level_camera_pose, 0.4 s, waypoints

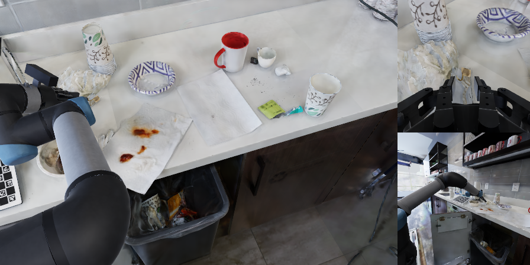R -357 705 665, 43 65 63, 83 -1 -56, 30. Camera 759, 0 80 61, 100 0 0
R411676416543565563583499444030

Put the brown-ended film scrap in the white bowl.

R414686420545565562582499442030
